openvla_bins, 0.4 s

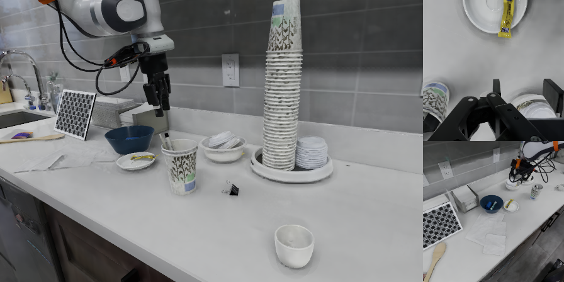R -144 -91 813, 11 90 41, 18 -43 89, 54. Camera 349, -5 -94 -33

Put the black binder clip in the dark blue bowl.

194 148 68 121 131 132 157
